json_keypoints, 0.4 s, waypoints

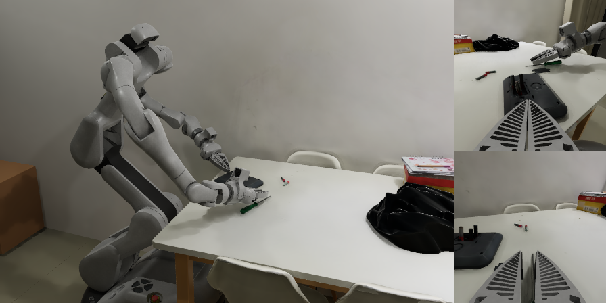R 524 -7 34, 34 88 -34, 93 -36 0, 25. L 312 168 36, 76 -51 -40, -56 -83 -1, 0. Camera 967 -1675 838, -32 89 -34, 94 34 0
{"right": {"points": [483.7, -112.6, 74.2, 503.0, 0.9, 33.9, 544.9, -15.0, 34.0]}, "left": {"points": [220.5, 229.1, 84.9, 306.3, 159.9, 36.4, 317.5, 176.5, 36.6]}}

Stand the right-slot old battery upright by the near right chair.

{"right": {"points": [443.0, -87.6, 97.9, 460.1, 25.6, 55.1, 503.5, 9.7, 55.3]}, "left": {"points": [215.9, 232.5, 75.9, 300.6, 164.5, 23.8, 311.7, 181.2, 23.8]}}
